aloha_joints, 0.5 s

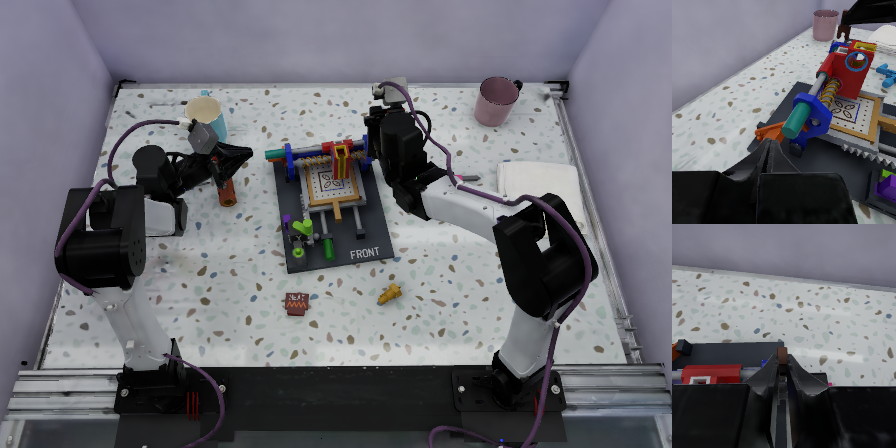R joints 32 104 66 24 23 5, 483 -76 175, 96 15 -23, 15 -99 0, 9. L joints 3 110 45 67 56 1, 444 186 138, 60 -80 2, -80 -60 -3, 0. Camera -168 10 949, 48 0 -88, -1 -100 0
[0.044, 1.918, 0.779, 1.170, 0.979, 0.010, 0.00, 0.555, 1.810, 1.143, 0.419, 0.394, 0.091, 0.10]

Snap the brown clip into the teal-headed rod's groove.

[0.008, 1.961, 0.785, 1.179, 0.965, 0.001, 0.00, 0.554, 1.808, 1.146, 0.419, 0.391, 0.093, 0.00]
